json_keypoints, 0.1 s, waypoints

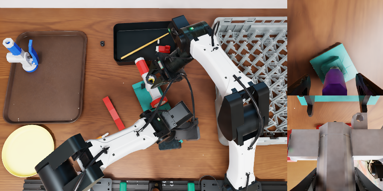R 344 18 156, -29 65 -71, -91 -40 0, 36. L 174 -61 63, 2 -34 -94, -100 -7 0, 49. Camera 29 38 898, 34 1 -94, 1 -100 0
{"right": {"points": [379.0, -59.2, 240.8, 370.2, 29.7, 155.8, 318.6, 6.9, 156.1]}, "left": {"points": [171.3, -20.4, 175.3, 139.7, -64.0, 62.7, 208.4, -58.9, 62.5]}}

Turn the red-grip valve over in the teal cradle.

{"right": {"points": [383.5, -61.5, 272.6, 362.9, 23.8, 190.0, 345.0, 15.1, 188.0]}, "left": {"points": [171.4, -20.8, 176.1, 139.4, -64.9, 63.7, 208.2, -59.7, 63.3]}}
